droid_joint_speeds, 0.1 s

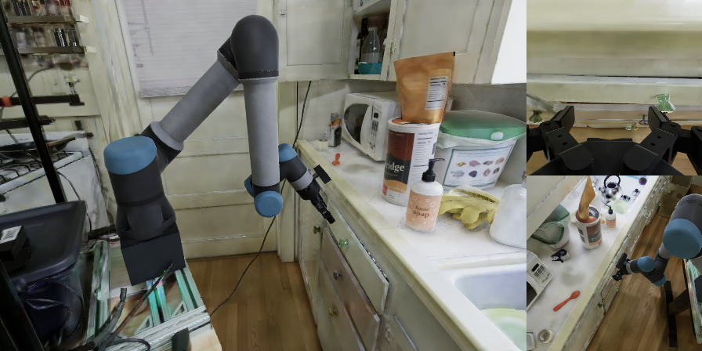R joints -203 -41 129 -213 -90 0, 565 -91 -88, 53 -22 -82, -39 -92 0, 85. Camera 11 -694 384, 42 83 -37, 88 -47 -4

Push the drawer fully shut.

[0.01, -0.07, 0.06, 0.02, 0.00, 0.00, 0.00]
